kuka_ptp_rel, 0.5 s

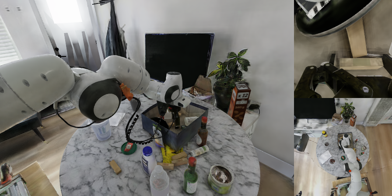R joints -10 76 8 -48 -10 129 48, 787 -76 13, 6 -1 -100, 77 64 4, 88. Camera 158 -406 587, 66 58 -47, 62 -78 -8

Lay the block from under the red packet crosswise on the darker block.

PTP_REL {A1 0.05, A2 -0.36, A3 -0.19, A4 -0.49, A5 0.26, A6 0.10, A7 -0.03}
GRIP(87.9)
